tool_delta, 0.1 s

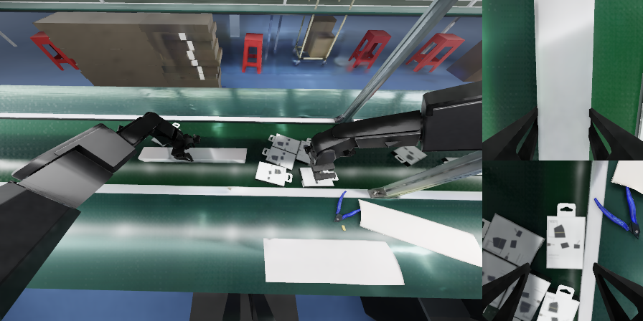R 318 497 261, 35 94 3, 4 2 -100, 99. L -237 557 363, 35 94 0, 0 0 -100, 62. Base. Camera 588, 0 86 51, 100 0 0

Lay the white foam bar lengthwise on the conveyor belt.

R490511531498499500500 L501499502501500500496 B500500500
